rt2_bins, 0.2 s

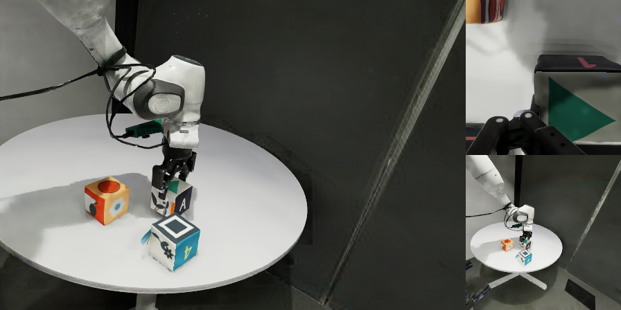R 666 -38 68, 3 0 -100, 100 3 3, 69. Camera 97 -468 534, 82 40 -42, 51 -83 20

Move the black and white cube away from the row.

0 128 128 129 128 128 127 168
